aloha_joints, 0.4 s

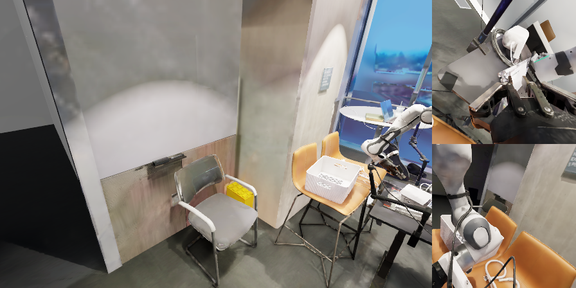R joints -9 32 -8 -121 -12 95 -66, 275 -152 92, -87 -1 -50, -42 57 71, 28. Camera 144 1766 990, 69 -58 -42, -64 -76 0
[-0.156, 0.566, -0.138, -2.109, -0.211, 1.658, -1.149, 0.33]

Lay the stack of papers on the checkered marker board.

[-0.141, 0.600, -0.138, -2.085, -0.204, 1.661, -1.142, 0.33]
